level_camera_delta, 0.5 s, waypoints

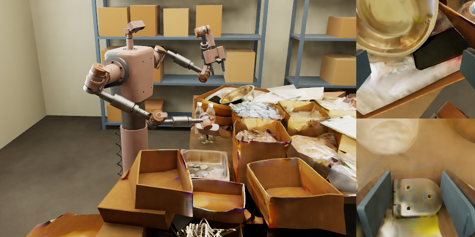R 221 852 1966, 24 75 62, 94 0 -35, 42. L 275 448 2166, 27 96 -8, -87 21 -44, 78. Camera 868, 0 34 94, 100 0 0

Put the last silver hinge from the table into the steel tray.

R497489499500499501458 L500500500
